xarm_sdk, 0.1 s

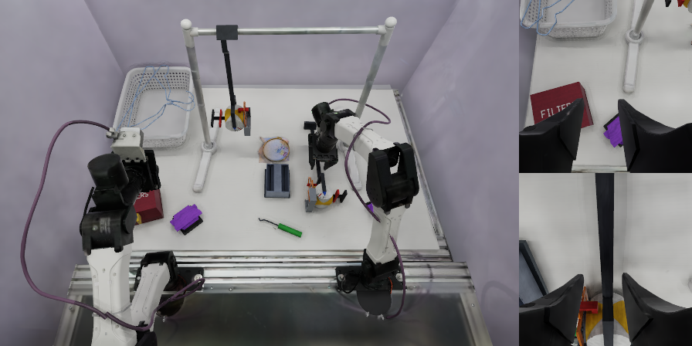R 369 -175 55, 17 5 -98, -1 -100 -5, 42. L 219 317 294, 90 1 -43, 1 -100 0, 39. Camera -177 35 956, 50 0 -87, 0 -100 0
right.set_servo_cartesian([368.7, -175.1, 55.0, -177.2, -9.6, -1.3])
right.set_gripper_position(420)
left.set_servo_cartesian([219.0, 317.0, 294.0, -179.6, -64.7, 0.5])
left.set_gripper_position(384)

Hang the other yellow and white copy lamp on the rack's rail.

right.set_servo_cartesian([373.4, -179.0, 32.4, -177.3, -8.6, -1.3])
right.set_gripper_position(418)
left.set_servo_cartesian([218.9, 317.0, 294.1, -179.5, -64.7, 0.4])
left.set_gripper_position(391)
